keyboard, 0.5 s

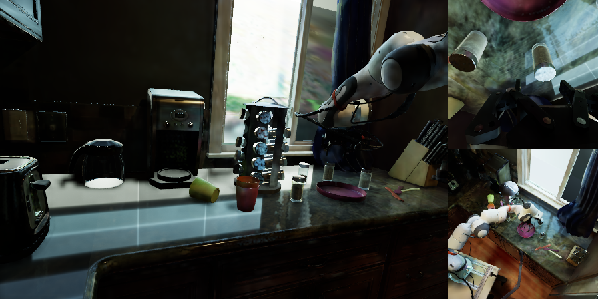R 531 219 1150, 16 89 42, -93 0 36, 68. Camera 349, 1 19 98, 100 -7 0

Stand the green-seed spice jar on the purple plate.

> s1
